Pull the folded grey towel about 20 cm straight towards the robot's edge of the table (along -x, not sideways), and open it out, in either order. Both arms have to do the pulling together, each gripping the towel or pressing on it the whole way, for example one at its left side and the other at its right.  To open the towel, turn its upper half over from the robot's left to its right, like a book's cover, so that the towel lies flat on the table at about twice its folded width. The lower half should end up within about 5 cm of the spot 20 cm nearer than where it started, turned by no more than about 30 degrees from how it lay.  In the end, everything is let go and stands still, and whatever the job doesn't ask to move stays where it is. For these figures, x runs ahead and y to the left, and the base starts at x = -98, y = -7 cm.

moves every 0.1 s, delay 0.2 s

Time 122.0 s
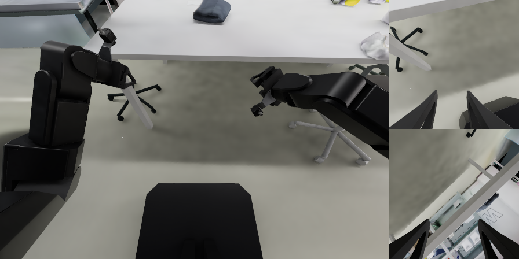C561 R557578346476558578424439522067e628549268 L443573344522579557594498466038e396578261

R471454505498490486494 L508471501499503504492
R473456504497491486494 L513472500498504501495e482453521
R470459502495492488494 L508472501499503503492
R473461502493494488500 L506472501500502504495
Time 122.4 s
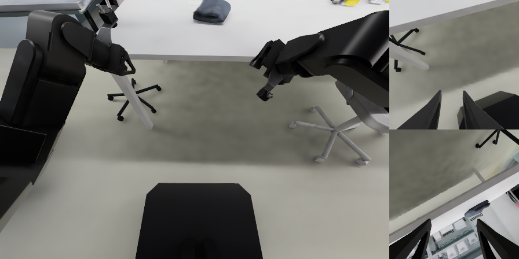C561 R549562347480568570411458516061e622531284 L447564344523582553593498463027e388562270

R471464502490496489495e465437530 L511474500499503502492e491456517
R474464503489498489500 L509473500498503502495e492454515
R473463504489499490495 L505472501499502503492
R473467501486501491500 L507474502499501502495
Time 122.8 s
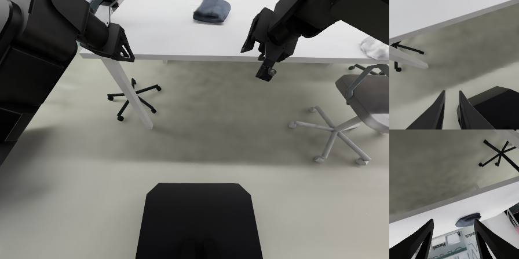C561 R537549345486582556404475513055e608508295 L451554345522584549592499460016e385545277

R474466503487502491495 L509477501497501502494e499458512
R474466503487502491500 L507474503498501503500e500455511
R474468502486502490495 L502473504499501503493
R474467502487503490500e428426475 L504476503497501501500
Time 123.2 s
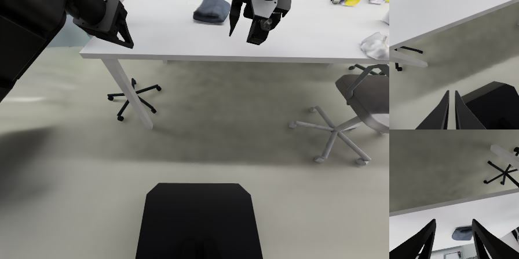C561 R525538341495594533402489516049e589480298 L455544345522586546590500457005e384530282

R487476507496503493500e454453481 L503487503e502476504
R502485512504504496500 L501492503e501487502
R506500506500503500500
R505502503
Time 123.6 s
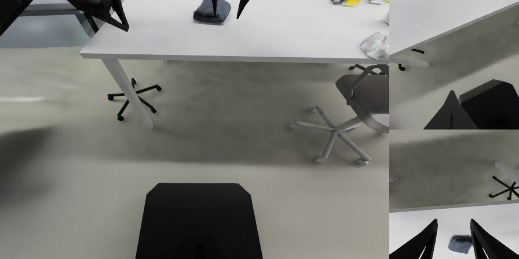C561 R517529341504597522401501516046e571461293 L457538346522587544589500455000e385521284

R505501504
R504501504
R504501503
R503501501
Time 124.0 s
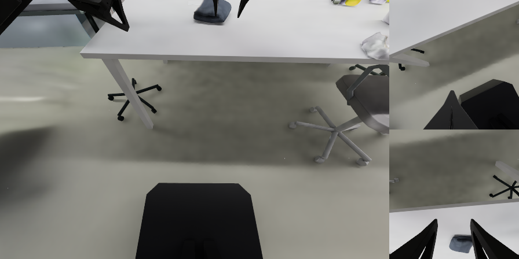C561 R517530341505597522401501517046e571461293 L457538346521587544590500456000e385520284

R502501501
hold
B505501499
B509503498
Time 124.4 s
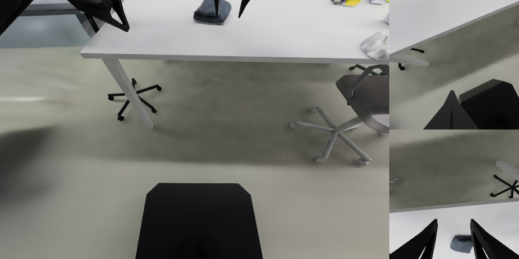C561 R518530342505598521402501518046e571461293 L457538346522587543590500456000e385520285

B514504498
B518505497
B519506497
B520506497
B520506497
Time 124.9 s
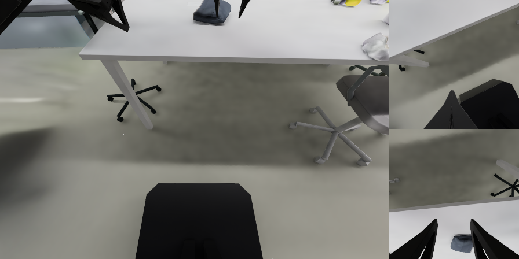C561 R518530342505598521402501518046e571461293 L457538346522587544590500456000e385520284

B520506497
B520506496
B520506496
B519506497
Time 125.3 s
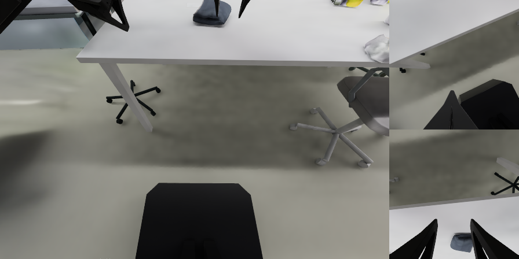C561 R518530342505598521402501518046e571461293 L456538346521587544590500456000e385520284

B519506497
B519506497
B519506496
B520506496
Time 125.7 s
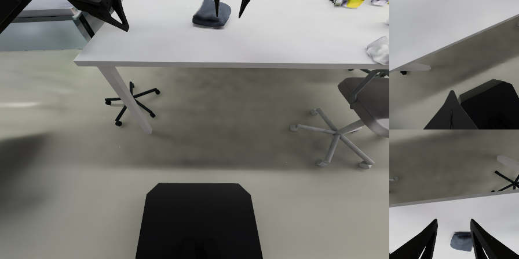C561 R518530342505598521402501518046e571461293 L456538346521587544590500456000e385520284

B520506496
B520507497
B520507497
B520507497
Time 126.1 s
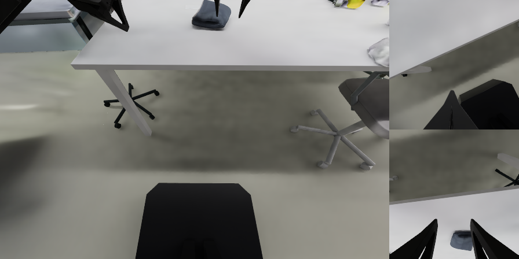C561 R518530342505598521402501518046e571461293 L456538346521587544590500456000e385520284

B520506497
B520506497
B519506497
B519506496
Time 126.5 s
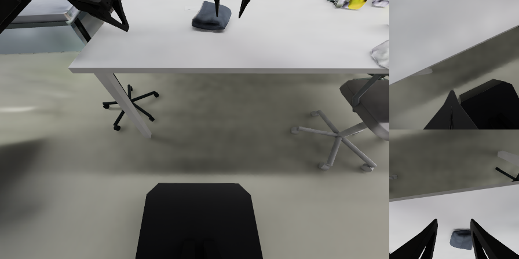C561 R518530342505598521402501518046e571461293 L456538346521587544590500456000e385520284

B519506496
B519506497
B520506497
B520506497
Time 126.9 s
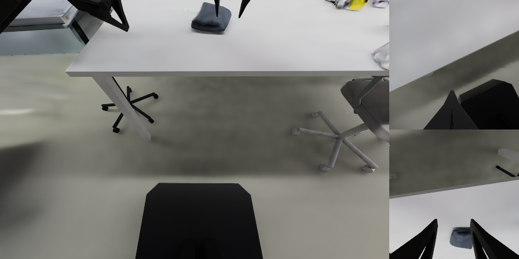C561 R518530342505598521402501518046e571461293 L456538346521587544590500456000e385520284

B520506497
B520506497
B520506496
B520506496
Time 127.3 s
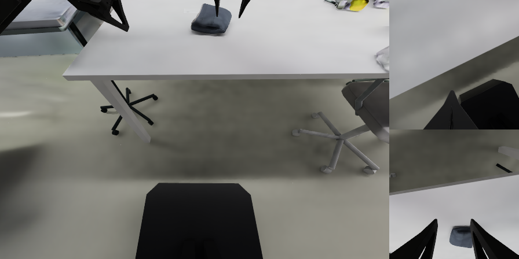C561 R518530342505598521402501518046e571461293 L456538346521587544590500456000e385520284

B519507496
B519507496
B519507497
B519506497
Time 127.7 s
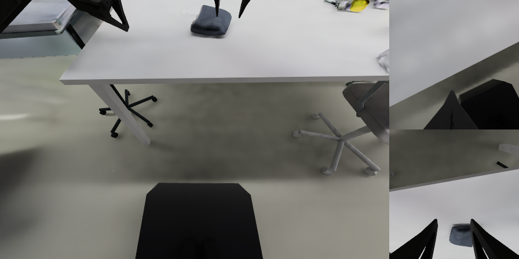C561 R518530342505598521402501518046e571461293 L456538346521587544590500456000e385520284

B520506497
B520506497
B520506497
B520506497
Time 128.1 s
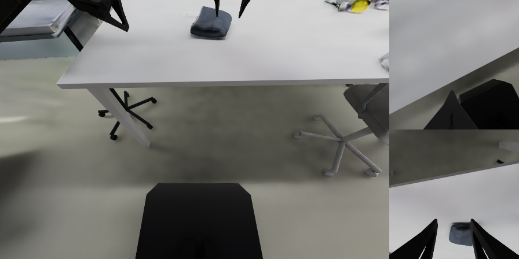C561 R518530342505598521402501518046e571461293 L456538346521587544590500456000e385520284

B520506497
B519506496
B519506496
B519506497
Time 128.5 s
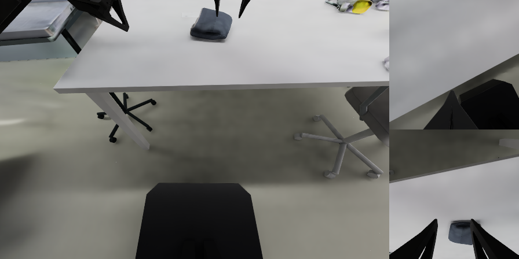C561 R518530342505598521402501518046e571461293 L456538346521587544590500456000e385520284

B519506497
B520506497
B520506497
B520507496
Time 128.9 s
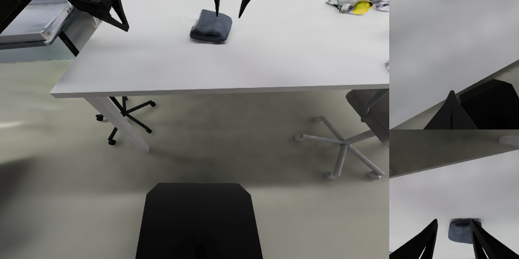C561 R518530342505598521402501518046e571461293 L456538346521587544590500456000e385520284

B520507496
B520507496
B520506497
B519506497
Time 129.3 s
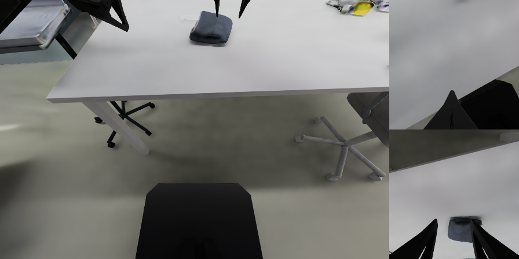C561 R518530342505598521402501518046e571461293 L456538346521587544590500456000e385520284

B519506497
B519506497
B519506497
B520506496
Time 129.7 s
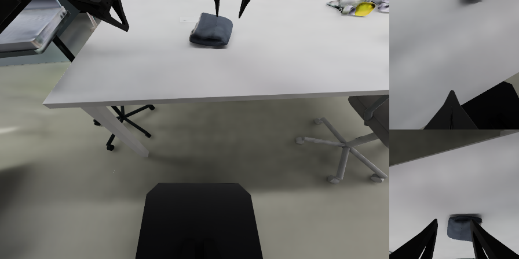C561 R518530342505598521402501518046e571461293 L456538346521587544590500456000e385520284

B520506496
B520506497
B520506497
B519507497
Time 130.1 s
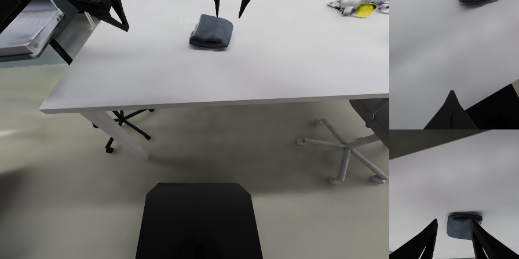C561 R518530342505598521402501518046e571461293 L456538346521587544590500456000e385520284

B519507497
B519507496
B520506496
B520506496
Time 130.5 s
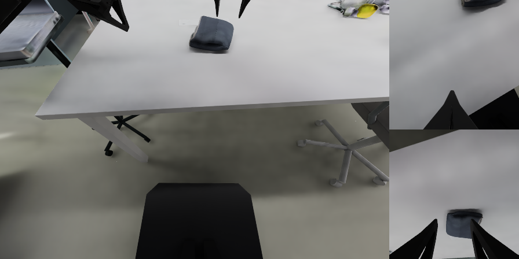C561 R518530342505598521402501518046e571461293 L456538346521587544590500456000e385520284

B520506497
B520506497
B519506497
B519506497
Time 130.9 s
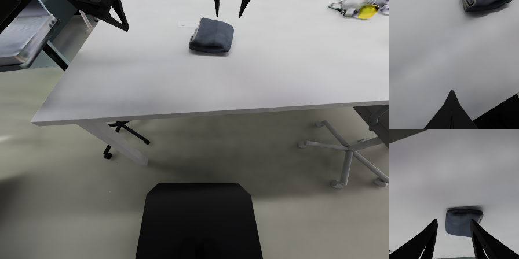C561 R518530342505598521402501518046e571461293 L456538346521587544590500456000e385520284

B519506497
B519506496
B520506496
B520506497
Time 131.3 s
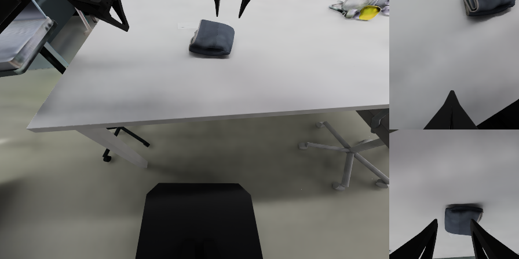C561 R518530342505598521402501518046e571461293 L456538346521587544590500456000e385520284

B520507497
B520507497
B519507497
B519506497
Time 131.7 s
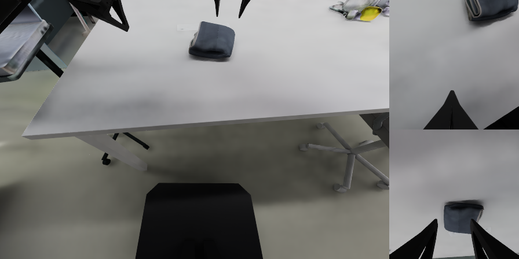C561 R518530342505598521402501518046e571461293 L456538346521587544590500456000e385520284

B519506496
B519506496
B520506496
B520506497
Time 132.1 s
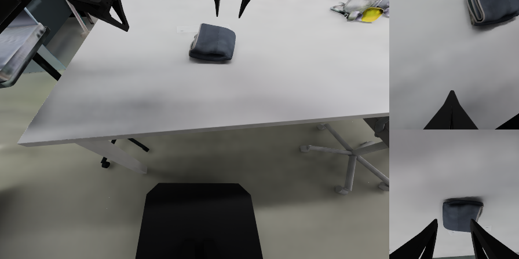C561 R518530342505598521402501518046e571461293 L456538346521587544590500456000e385520284

B520506497
B520506497
B520507497
B519507496
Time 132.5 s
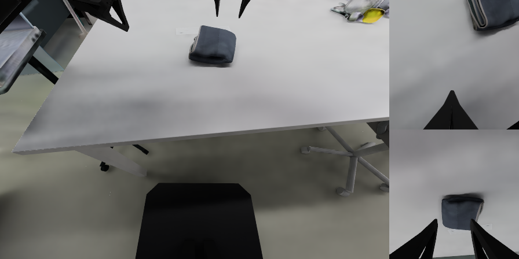C561 R518530342505598521402501518046e571461293 L456538346521587544590500456000e385520284

B519507496
B519506497
B519506497
B520506497
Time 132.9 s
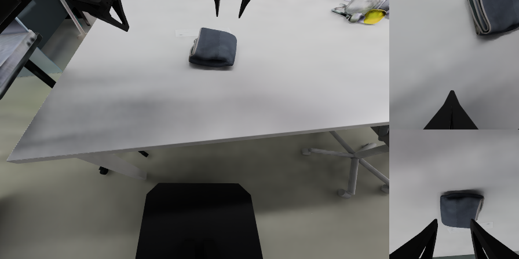C561 R518530342505598521402501518046e571461293 L456538346521587544590500456000e385520284

B520506497
B520506497
B520506497
B519506496
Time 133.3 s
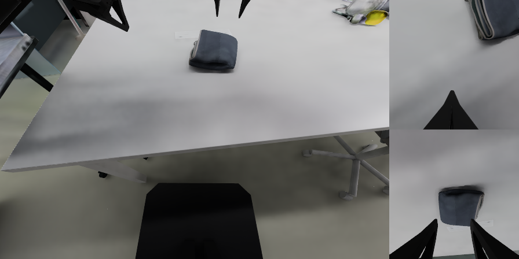C561 R518530342505598521402501518046e571461293 L456538346521587544590500456000e385520284

B519507496
B519507496
B519507496
B520506497
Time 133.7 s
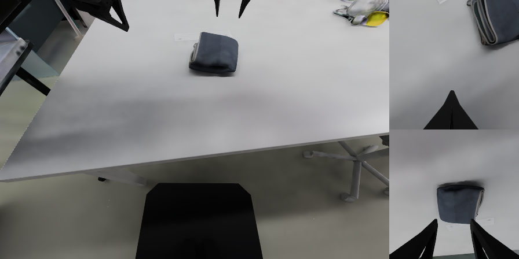C561 R518530342505598521402501518046e571461293 L456538346521587544590500456000e385520284

B520506497
B520506497
B520506497
B519506497
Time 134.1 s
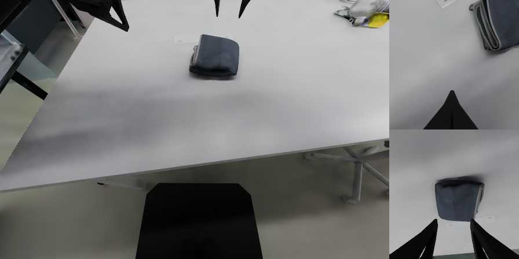C561 R518530342505598521402501518046e571461293 L456538346521587544590500456000e385520284

B519506497
B519507496
B519507496
B519507497
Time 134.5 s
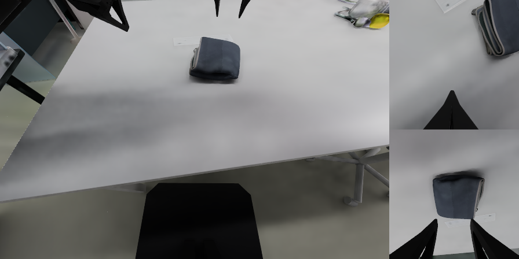C561 R518530342505598521402501518046e571461293 L456538346521587544590500456000e385520284

B520506497
B520506497
B520506497
B520506496
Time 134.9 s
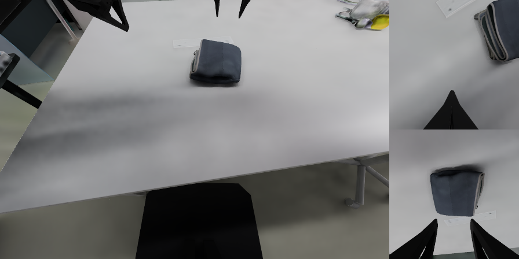C561 R518530342505598521402501518046e571461293 L456538346521587544590500456000e385520284

B519506496
B519506496
B519506497
B519507497
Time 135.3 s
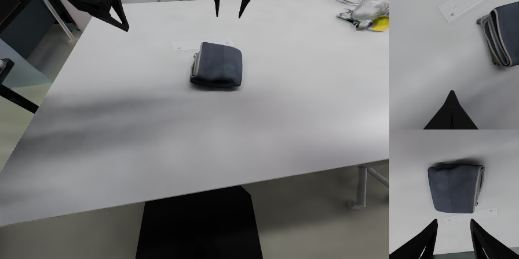C561 R518530342505598521402501518046e571461293 L456538346521587544590500456000e385520284

B520507497
B520507497
B520506497
B520506496
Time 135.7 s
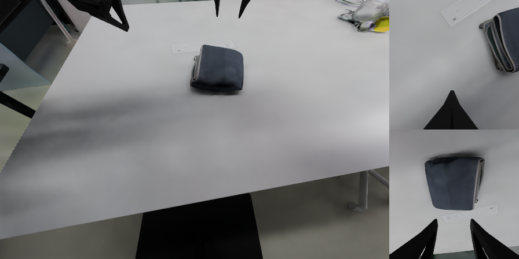C561 R518530342505598521402501518046e571461293 L456538346521587544590500456000e385520284

B519506496
B519506496
B514505497
B510504499
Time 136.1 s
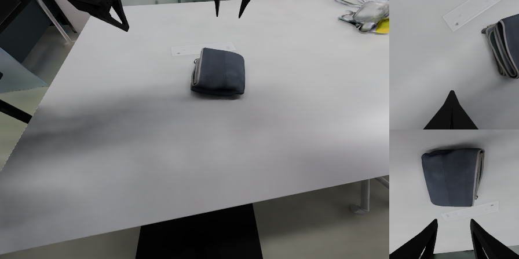C561 R518530342505598521402501518046e571461293 L456538346521587544590500456000e385520283

B505503500
hold
hold
hold
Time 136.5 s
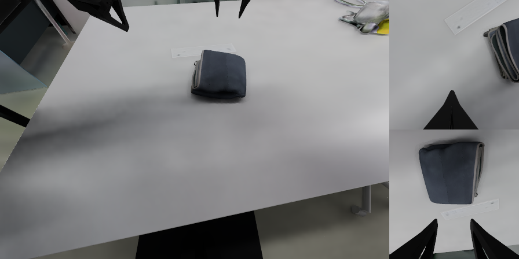C561 R518530342505598521402501518046e571462294 L456538346521587544590500456000e385520284

R493513503500499501500 L503503503497500499500
R487526507 L506505505494501498500
R481535505498498501500 L508506508493501498500e507489508
R478533504499497500500e479515514 L513506509493503497500e509485510
R475530503499496501500e476510511 L512505509494503499500
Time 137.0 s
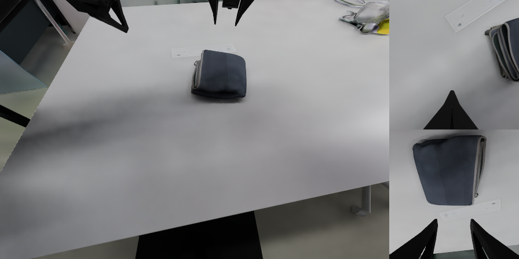C561 R517539345504597522402500518046e570467297 L456540346524590537590494457000e386519284

R482527508 L512508509493502498500
R487533506500499499500 L515510508491503497500
R488537503 L515510508491502497500e512486512
R487531499 L513510508493502498500e511482510
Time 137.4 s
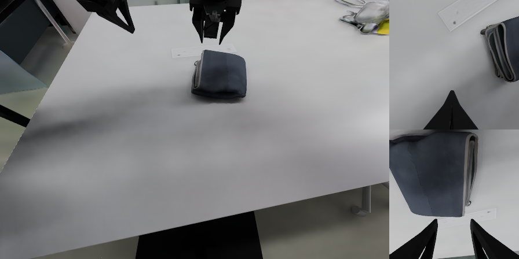C561 R510550348503597524401499515046e564473302 L459541349527592528588488455000e388515287

R489523499e487507505 L507505509495502501500
R492518499e489502502 L511505508494502498500
R499513502 L513508506494502498500
R497510501 L512508504495502499500e510485508
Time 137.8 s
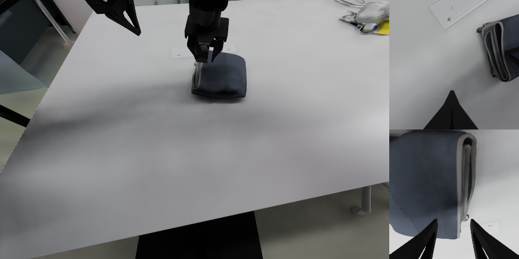C561 R507561348503598522401499514046e562480306 L462543352531593519587481455000e391511289

R496511498 L510508503496501499500e508480505
R496510497 L505502506498501502500
R496508498e493498500 L508502505496502499500
R495508498e492498500 L511507504495502499500
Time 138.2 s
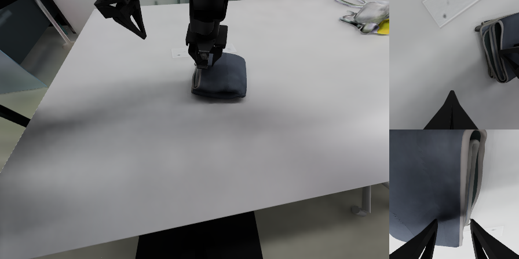C561 R507564348503597523401500515046e561482307 L463544353532593515586477455000e393507291

R498507500 L512508504495502499500e512487508
R497505501 L512509503494502498500e513484508
R496505499 L505503506
R496505498 L506500503
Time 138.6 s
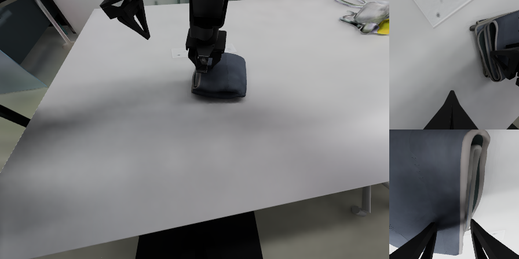C561 R507566348502597523401499515046e560482307 L465547354534594507585472455000e395505293

R496505498 L507503501
R496505498 L507503500
R496505498 L507502500
R496505498 L507502500
R497505497 L506502500
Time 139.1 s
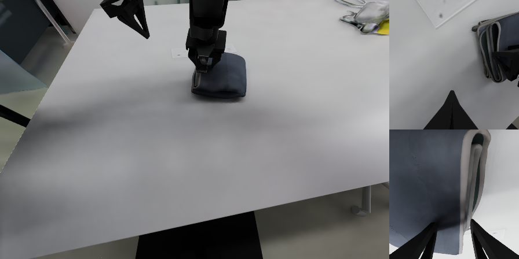C561 R507566349503597523401499515046e560482307 L465547355535593507585471456000e396503293

R498505496 L503502500
R499505497
R499505497
R500504498
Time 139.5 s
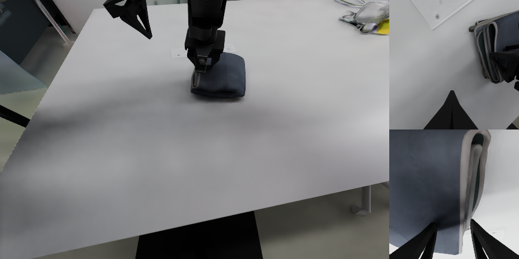C561 R506566349503597524401499514046e559482307 L467547355535594506585472455000e397503294

R500504498
R500504498
R500504498
R500504498
R500504498
R500504498
R500504498
R500504498
R500504498
R500504498499499500460 L504502501
R500504498499499500460 L508504503
R500504498499499500470 L511505504
R503501498499500499486 L511506504e510490506
R503501498499500499486 L509508504e510489505
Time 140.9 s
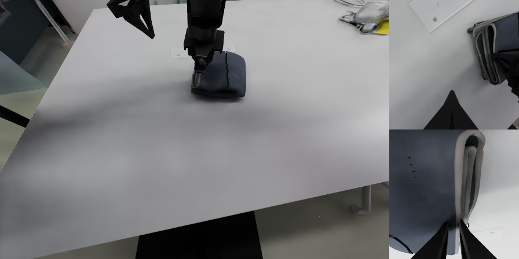C561 R506566349502597524401498514015e559482307 L470547356535593507584472454000e399502295

R502501498499500499486 L506505504
R506486498500500506490 L508496506
R508472498501500512490 L509498504
R511467497501500513490 L506499504
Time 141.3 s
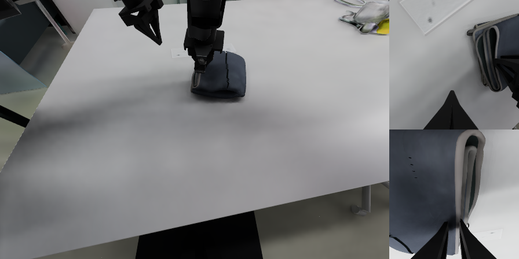C561 R506566349501597524401498513015e562482307 L474552357535594505584471455000e403501298

R514457502504501514490 L506501503e507492503
R514449503506501517490 L507503504e508492504
R514455504506501514490 L504500503
R518458503505501514490 L507498504
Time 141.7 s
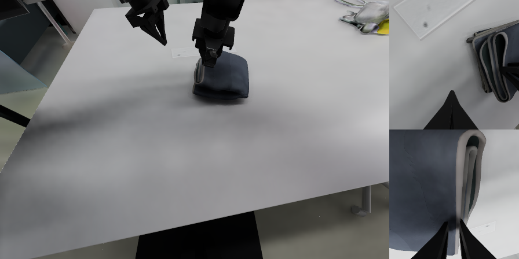C561 R509558346481596522403478513015e575481304 L477554358535594505585471455000e405500299

R518456499505500518490 L509500505
R519459501505501514490 L507500504
R522460502505502514490 L512503507
R521459499506500517490 L519505511
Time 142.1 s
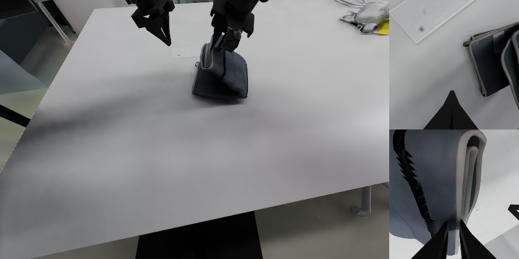C561 R516548347464590525409460514015e592481298 L480553359535594506584471454000e409499302

R522465500505501513490 L518504508
R527470501505503512490 L519506510
R526468498506501515490 L523509515
R526471499505501513490 L522509512
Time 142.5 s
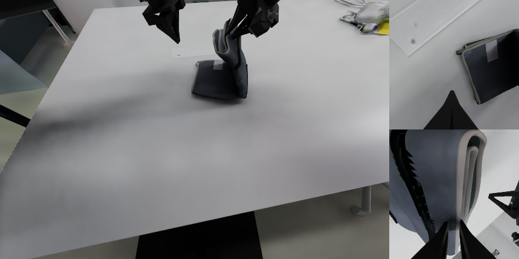C561 R521541346449582527418444512015e606484290 L487553363535593507584472453000e416499305

R531480501504502513490 L522510512
R530481497505501516490 L524509516
R530483498504503512490 L521509513
R531486499504503512490 L521510513
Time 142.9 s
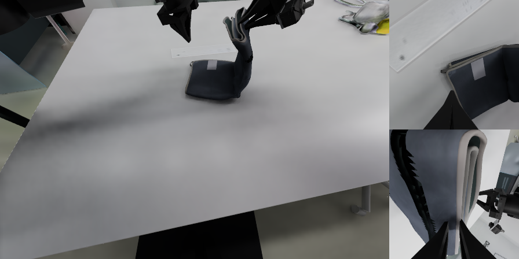C561 R530535344433568529431428510015e618489281 L498555368535593507584472454000e426500310

R529484498506500516490 L523510517
R531490498504502512490 L520509513
R535495499504504512490 L519513511
R534492497506501517490 L519516512
